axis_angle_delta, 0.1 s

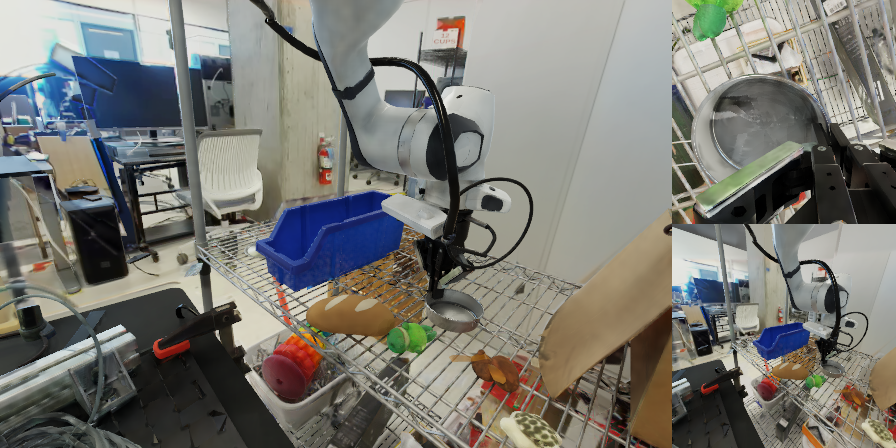R 702 60 29, -1 -1 -100, 22 98 -1, 8. Camera 226 -239 352, 58 74 -35, 80 -60 4

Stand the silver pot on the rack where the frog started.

position: 0.1 0.2 -0.4; rotation: 0.64 -0.77 -0.01 0.6; gripper: 0.0
